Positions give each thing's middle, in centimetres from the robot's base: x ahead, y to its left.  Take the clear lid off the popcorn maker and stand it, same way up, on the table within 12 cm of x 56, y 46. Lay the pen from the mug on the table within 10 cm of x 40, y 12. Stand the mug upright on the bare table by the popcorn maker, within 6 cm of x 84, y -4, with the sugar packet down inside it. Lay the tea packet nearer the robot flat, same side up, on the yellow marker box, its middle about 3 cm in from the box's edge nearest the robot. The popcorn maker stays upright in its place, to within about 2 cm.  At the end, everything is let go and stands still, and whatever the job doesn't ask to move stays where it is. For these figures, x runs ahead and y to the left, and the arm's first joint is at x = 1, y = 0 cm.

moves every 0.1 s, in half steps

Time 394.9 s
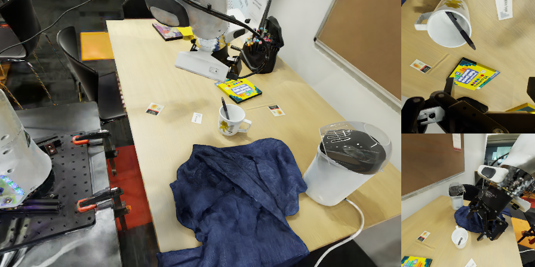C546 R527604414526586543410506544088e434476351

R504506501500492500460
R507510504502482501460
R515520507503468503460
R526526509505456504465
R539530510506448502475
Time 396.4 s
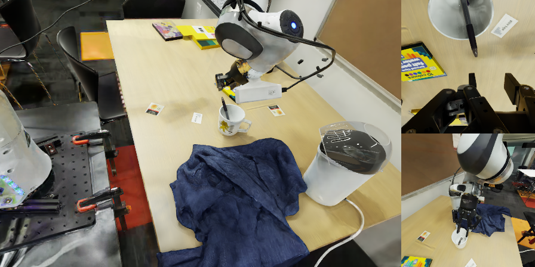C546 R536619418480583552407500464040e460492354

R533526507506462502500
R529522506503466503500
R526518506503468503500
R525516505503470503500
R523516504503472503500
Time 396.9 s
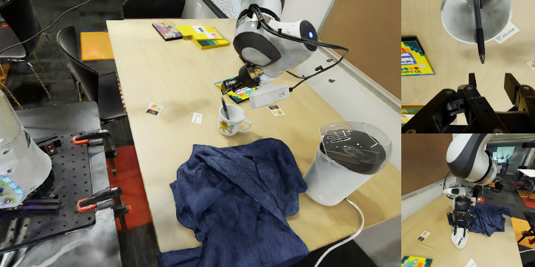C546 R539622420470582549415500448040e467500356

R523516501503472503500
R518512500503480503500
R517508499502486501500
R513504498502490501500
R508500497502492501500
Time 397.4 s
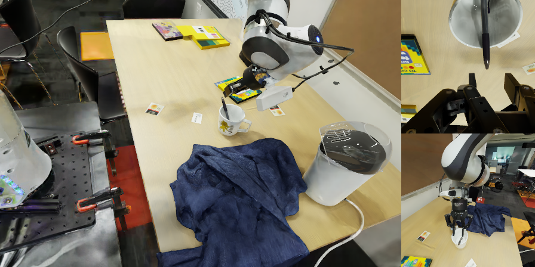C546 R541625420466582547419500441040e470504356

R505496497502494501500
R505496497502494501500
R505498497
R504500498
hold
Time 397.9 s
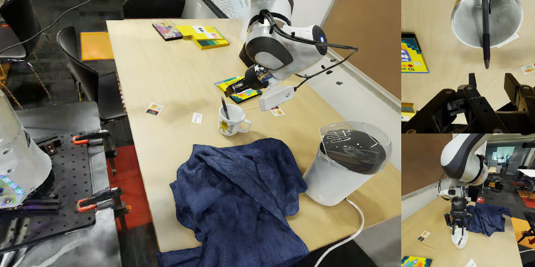C546 R542624420465581546420500439040e471505356

hold
hold
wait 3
R496516505500498500500
R494534510500496500500
R490554515500492500500
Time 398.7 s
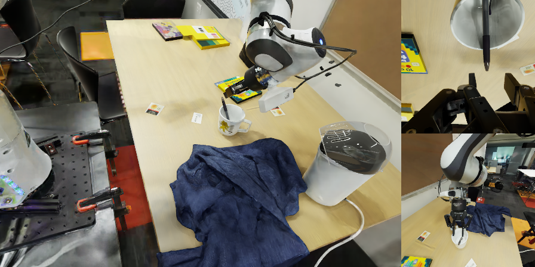C546 R541626420463581546421500438040e472507356

R489568519498492499500
R489566519500494497500
R492558519
R494546519
R494538519
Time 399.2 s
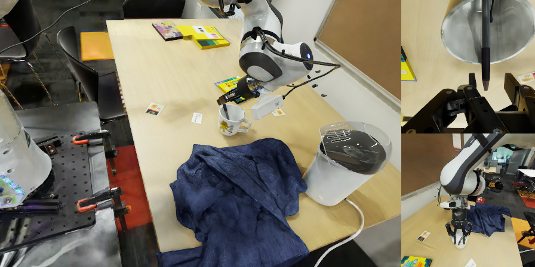C546 R537636422460580544424498435040e474512359

R498524514
R502514510
R505508507
R506504505
R506504505501502496460
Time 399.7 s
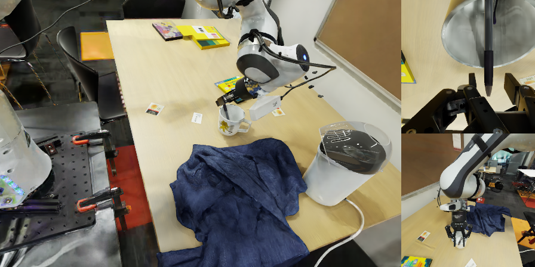C546 R537638424461581544424499434038e474513359

R502504504501502496460
R500504503500502497463
R496502502500502500473
R494500500500502500483
R496500499502502501490
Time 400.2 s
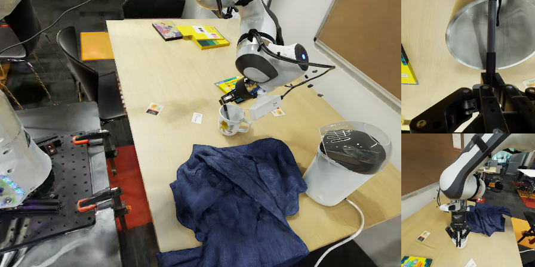C546 R538638424462581544424500435010e474513360

R492482503502502501490
R489464507500500500490
R485444508
R482426511
R482404511
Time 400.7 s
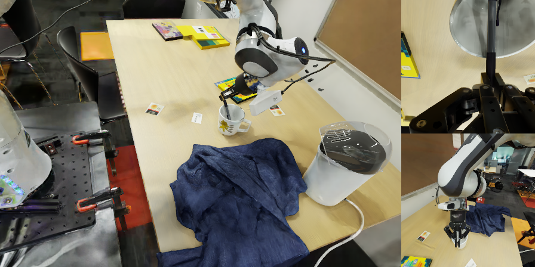C546 R537634426463581545424502435010e472510360

R481390507
R479370503
R476358498498502506490
R478390492496500507490
R479428487495500506490
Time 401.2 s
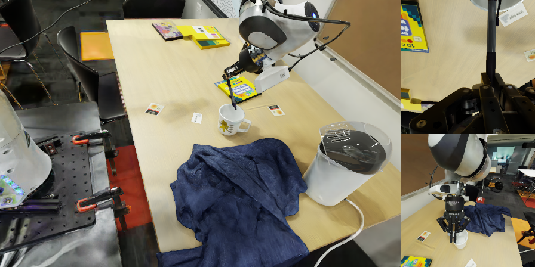C546 R537614430465581547424504435010e466500358

R480466483495500506490
R483488480492500506490
R484494481492500506490
R490492484493500505490
R495488485495498503490
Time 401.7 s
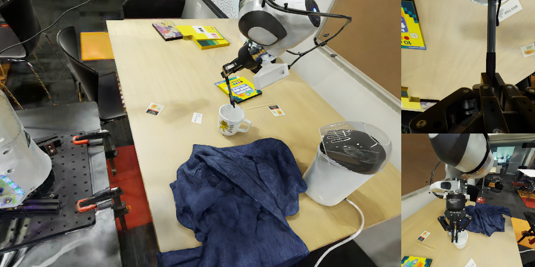C546 R535612429463581546423502436010e465498357

R496488489
R498490493
R500494497
hold
hold
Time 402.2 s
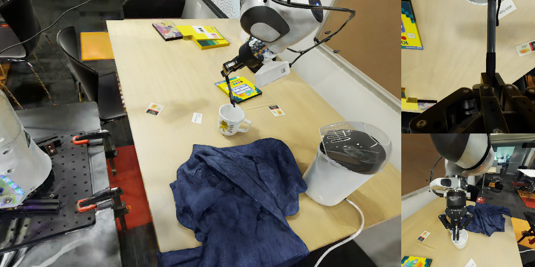C546 R534611427462581545424500435010e464497357

R500504500
R502504501
R502504501
R502504501
R502504501
R502504501
R502504501
R475510492492500494490
R446516483485498487490
R440516481483498483490
R424512478480498478490
R417506471478498473490
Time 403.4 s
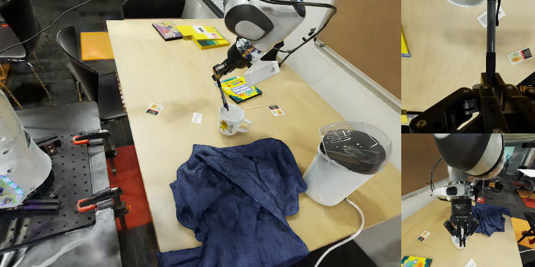C546 R526615426466587537426499433010e459493358

R408506463475498471490
R428500467483500477490
R426506466481500476490
R427514462480500475490
R422522459476500472490
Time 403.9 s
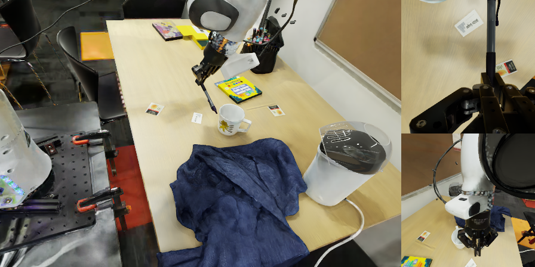C546 R512619421477594523428499431010e447485359

R416530463475500471490
R415534467476498469491
R418538467476498469490
R424544466476498469490
R429548469478498471490
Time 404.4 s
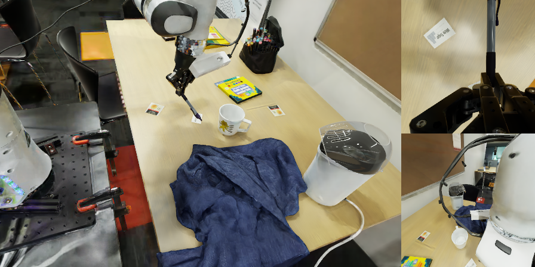C546 R497629415492600505430498429010e438481361

R432550471479498469490
R455532482488500477490
R454536487488500477490
R455542488485498477490
R450556484482498474490
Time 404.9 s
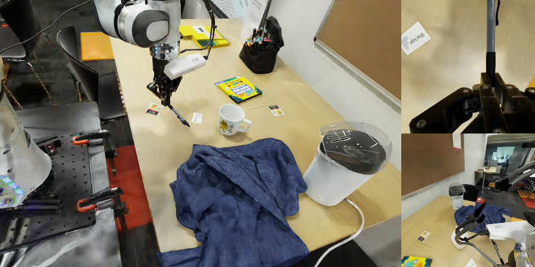C546 R486637410507599491431498427010e433481367

R460546495488498480490
R460558498490498481490
R466566497490498481490
R470572495490500481490
R479584500493500486490
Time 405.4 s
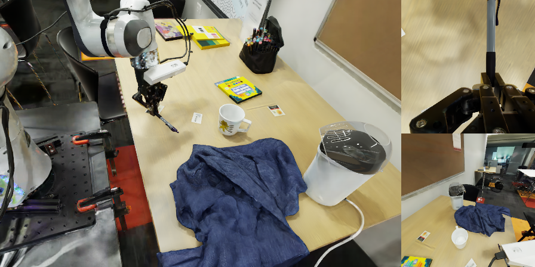C546 R477647407517597481432498426010e427486378

R490592505498500490490
R506580508501500493490
R517568511
R518546516
R514532520
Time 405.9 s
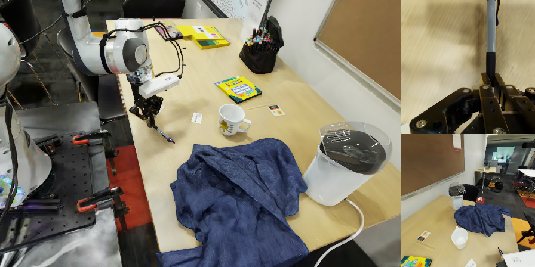C546 R476659405520596479433497426010e426495389

R510520522
R507512522506500500490
R506508521506500500524
R504506520506500500524
R504508520506502500524
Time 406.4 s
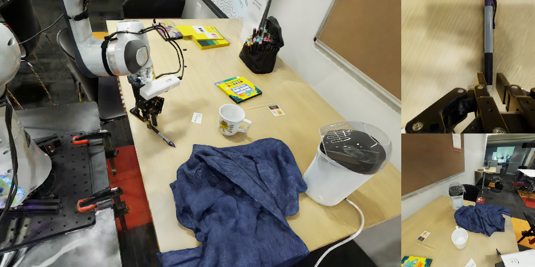C546 R476660405520596479433498426024e426497391

R503508518506502500515
R503488515506502500505
R501470511
R499438507
R497408503
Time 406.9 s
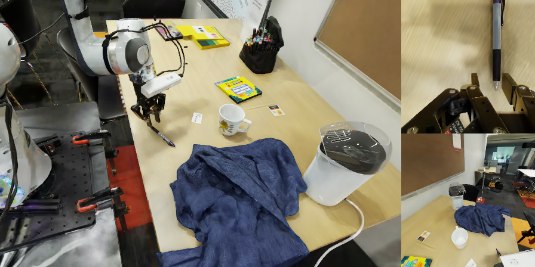C546 R478658409521596481433501426034e426496390

R495416496
R488432487
R482456482
R483474477495496503500
R487482478495496503500
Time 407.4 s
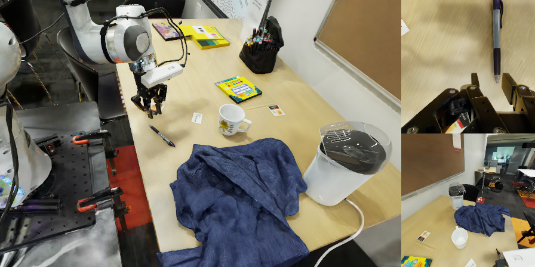C546 R478651410521596483431502427034e425490384

R488484480495496503500
R492484485
R494486492
R497490497
R498496499
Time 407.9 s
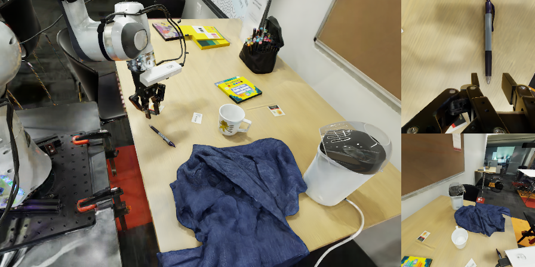C546 R477648408520596481432500426034e424488381

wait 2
R502504501
R503504503
R503504503
R503504503
R503504503
R503504503
R503504503
R526480504507510501508
R550456503516520503508
R578426504526530506506
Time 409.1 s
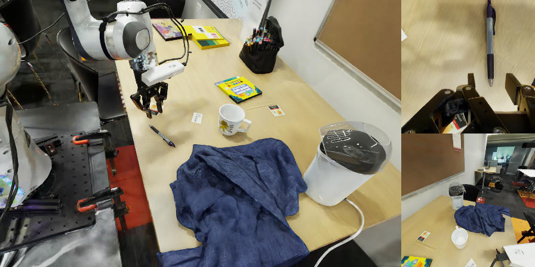C546 R480646407520597483429501429042e426486379

R594402504533538510500
R595406505536538513500
R588418504535536511500
R571438506529530512500
R569462509526528509500
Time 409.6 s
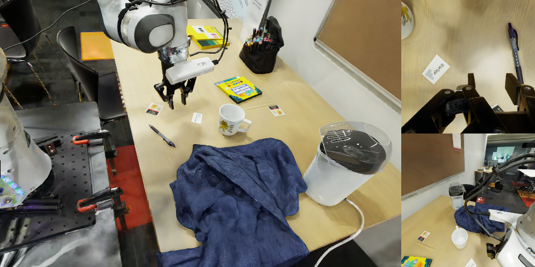C546 R499633407513599499415510448042e434481364

R573480513525528511500
R578492514525526511500
R589500513525528511500
R595508512525528511500
R597516512525528511500
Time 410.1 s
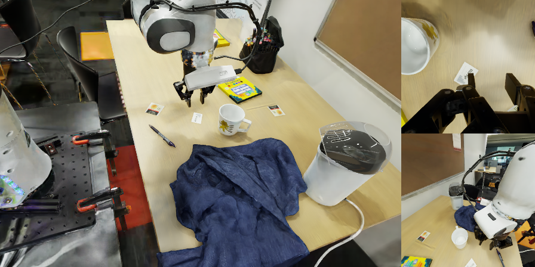C546 R514629407509599512407513465042e441482360

R592518515523526509500
R584518516522522508500
R569518517519520508500
R557516520518516507500
R547514519516514506500
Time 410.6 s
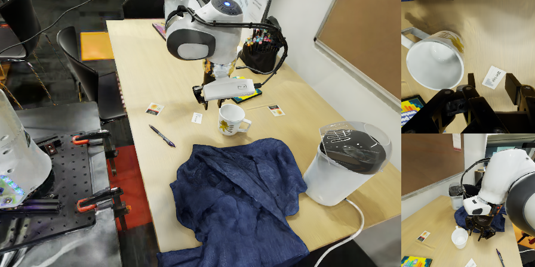C546 R528631406508597521403513478042e450486359

R533512517512510505500
R525510516512508505500
R521508515509508505500
R522508514509508505500
R524508512509508505500
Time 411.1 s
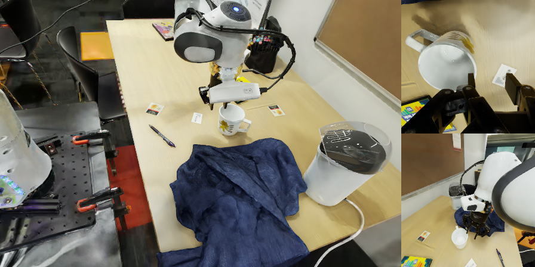C546 R532631407508597524402513483042e453488358

R524508512510508503500
R522510511510508503500
R517510511509506505500
R511510512507504504500
R507508511507502504500
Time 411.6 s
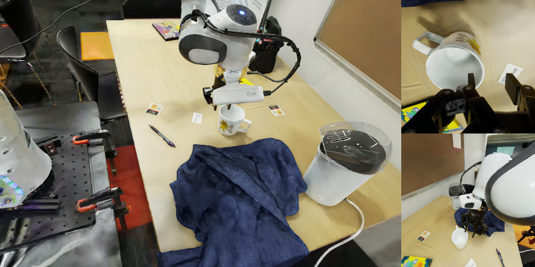C546 R535631407508596526402512486042e455489358

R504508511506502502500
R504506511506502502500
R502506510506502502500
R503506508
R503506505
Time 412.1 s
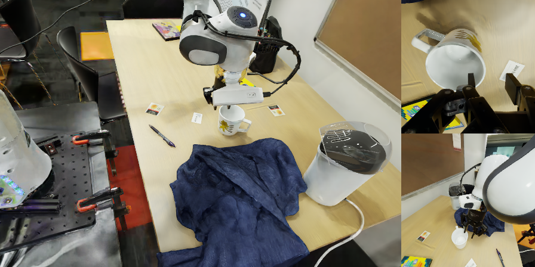C546 R535632408508596528402512487042e456490357

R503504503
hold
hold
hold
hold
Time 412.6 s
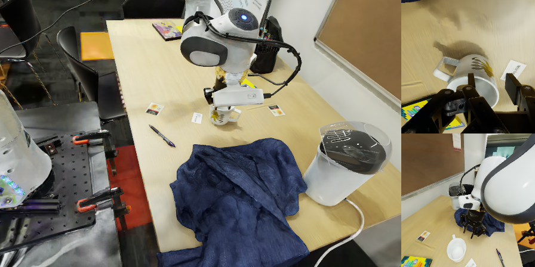C546 R536633409507596529402511487042e457491357

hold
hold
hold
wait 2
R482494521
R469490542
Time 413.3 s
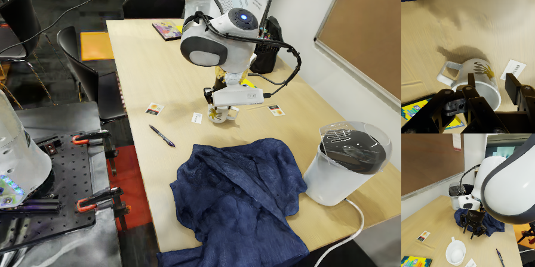C546 R535633409507596529402511487042e457491357

R468488544
R465490547
R469492542
R473494535
R477494530498506499500
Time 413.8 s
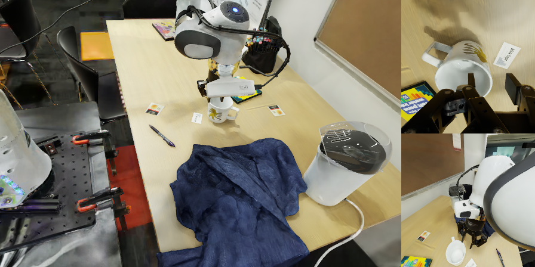C546 R529632419505595529402510485042e455491361

R481496523497506497500
R487496515498506496500
R491496511498506496500
R494498508497506495500
R492498509497506495500
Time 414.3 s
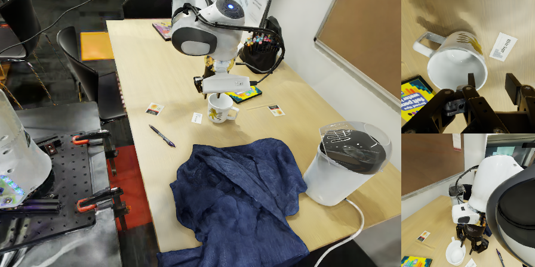C546 R527632423504595529402509485042e454491362

R491500511497506495500
R492500509497506495500
R495500503497506495500
R500502497497504495500
R501502493497504495500
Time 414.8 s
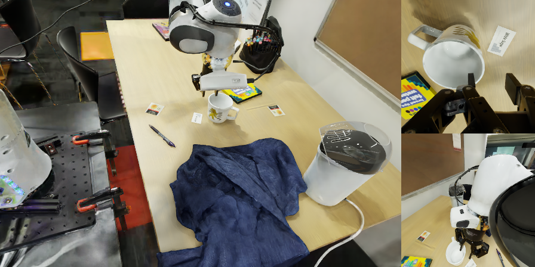C546 R525632425504595530402509485042e453491363

R502502491497504495500
R502502491497504495500
R502502491497504495500
R501502493497504495500
R500500494
R498500496
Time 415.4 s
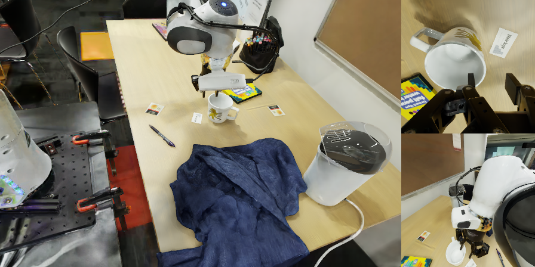C546 R525633425507596529401511487042e453491364

R498498496
R501498496
R501496496
R501496498
R500496500
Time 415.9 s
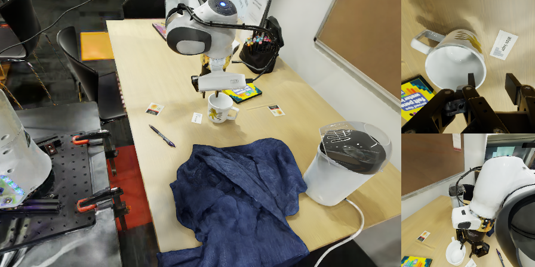C546 R526633424508596528402512487042e452491364

R499496502
R497496500
hold
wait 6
R505526512
R513550524
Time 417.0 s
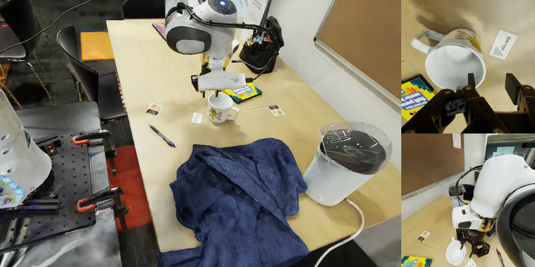C546 R525633424508596528402512487042e453491364

R515576531
R522594539
R523592538
R522584532
R520558525
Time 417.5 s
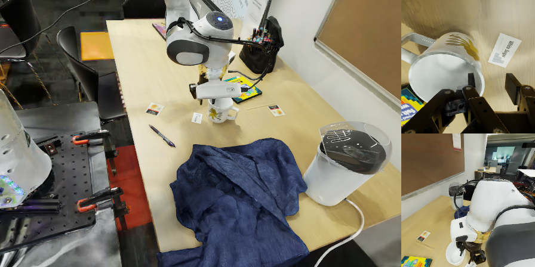C546 R524643427506596526402510486042e457497368

R518534518
R518518516
R520512514
R518510516504502498460
R517512514504502498460
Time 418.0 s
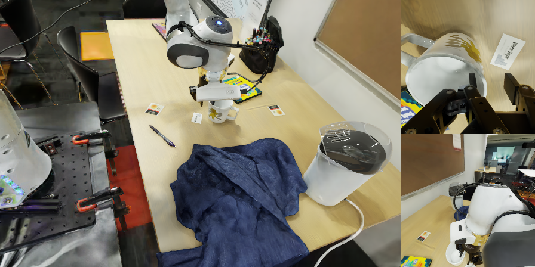C546 R525646428507596527402511486034e459499369

R514512512504502498461
R510512506504500498471
R506510502503500500481
R503506500502498501491
R498500499500498500493
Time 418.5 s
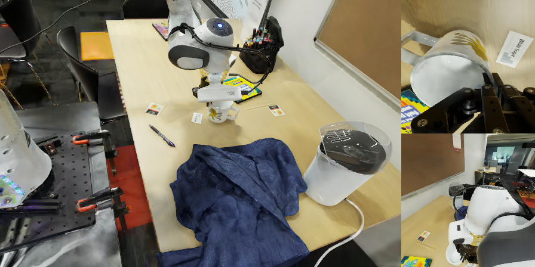C546 R527647429508596528401512488007e460501369

R498500499500498500493
R498478499500498500493
R498458499
R498428499
R497400497
R494408495
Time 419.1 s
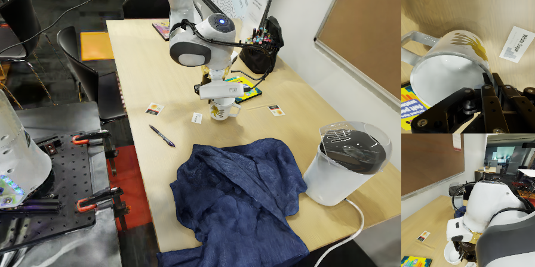C546 R528642430509595530402513487007e459499368

R488424492
R480450486
R476468482493502505493
R476476482493502505493
R477476483495500503493
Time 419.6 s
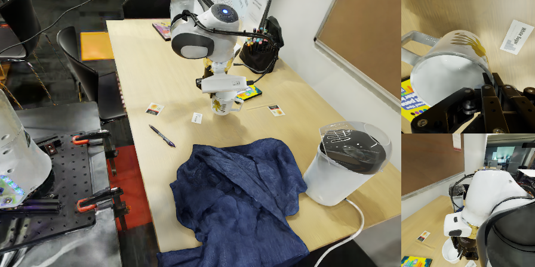C546 R528637430508595529402512487007e456496367

R482474487
R489476491
R495482493
R500492497
hold
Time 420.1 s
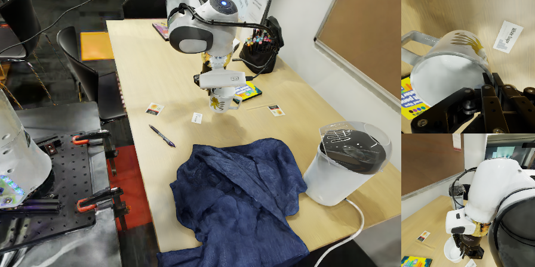C546 R526633429507596528402512487007e453492366

R503506503
R503508503
R505508504
R505506504
R505506504
R505506504
R505506504
R506504505
R506502505
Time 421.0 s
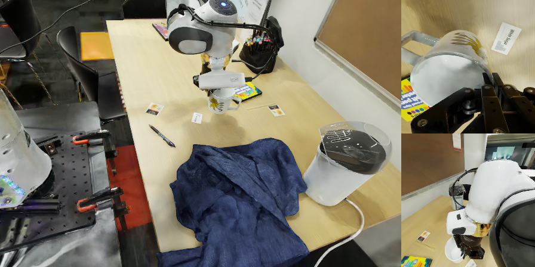C546 R526634428507596528402511487007e453492366

R508500506
R506500505
R505500504
hold
hold
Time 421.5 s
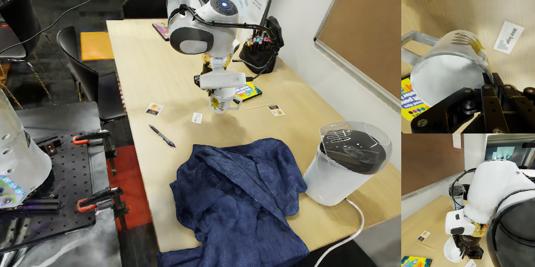C546 R526634429507596528402511487007e454493367

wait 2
R529498496500504500493
R559496492500508500493
R563496491500508500493
R577498484500510503493
R582500481499512504493
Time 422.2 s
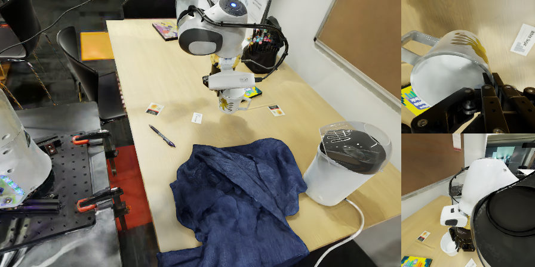C546 R536633428510595528401514490007e456495367

R592500478499514504493
R574502484499510504493
R575504483499510504493
R578506480499512507493
R589506476499514507493
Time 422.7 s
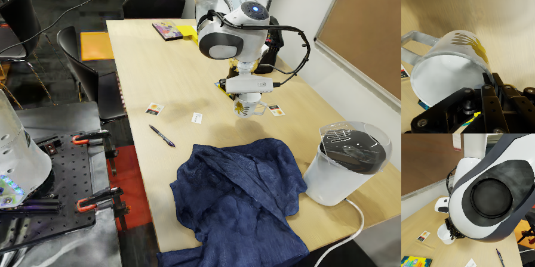C546 R550633424512595528401513497007e461500367

R573506479499512504493
R577508474499510504493
R577512471499512504493
R585512468500512506493
R570510473499510504493
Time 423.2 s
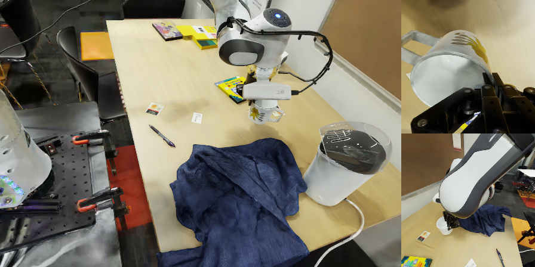C546 R565634419514595527401513503007e467506367

R574514469499510504493
R577514468499512504493
R584516464500512506493
R567514471499510504493
R564526471499510504493
